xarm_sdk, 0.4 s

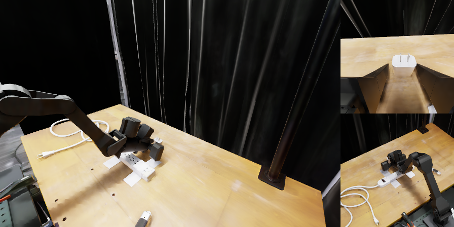R 573 -52 22, 88 -8 -47, -9 -100 1, 59. Camera 206 -429 438, 70 57 -44, 63 -78 0
arm.set_servo_cartesian([572.7, -51.8, 22.1, 179.4, -61.7, -4.8])
arm.set_gripper_position(584)

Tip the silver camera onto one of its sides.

arm.set_servo_cartesian([526.3, -64.6, 86.8, 172.6, -57.5, 0.4])
arm.set_gripper_position(589)
